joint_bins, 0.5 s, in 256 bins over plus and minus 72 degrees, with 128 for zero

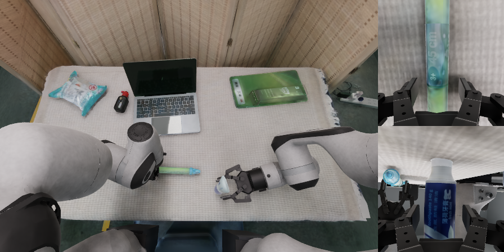R joints -47 26 29 -156 50 113 -38, 233 -108 69, -27 93 -25, -96 -29 -4, 53. L joints 31 4 -47 -166 3 163 -155, 301 151 26, -10 0 -100, 100 1 -10, 50. Camera 137 6 855, 40 3 -92, 6 -100 -1

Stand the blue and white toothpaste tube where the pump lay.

122 121 121 134 116 114 134 215 116 94 127 129 80 99 179 165
